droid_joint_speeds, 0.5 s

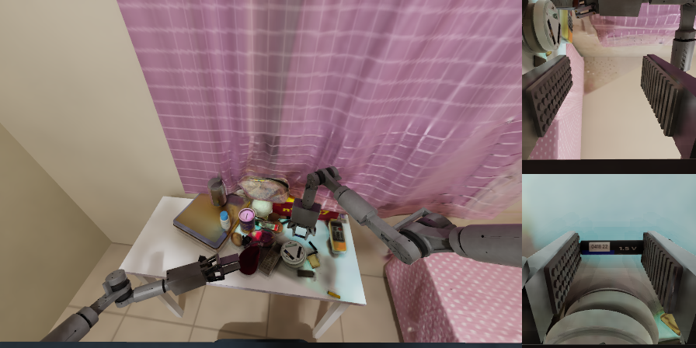R joints -53 100 83 -55 14 85 44, 533 -164 33, 0 0 -100, -34 -94 0, 43. L joints 84 104 -85 -66 -112 57 29, 359 81 157, 32 -95 0, 0 0 100, 49. Torso joints 206. Base. Camera 58 0 825, 73 0 -68, 0 -100 0

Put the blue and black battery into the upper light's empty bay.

[-0.03, -0.12, -0.30, -0.55, 0.29, 0.37, -0.47, 0.52, 0.00, 0.00, 0.00, 0.00, 0.00, 0.00, 0.00, 0.40, 0.000, 0.000, 0.000, 0.000]
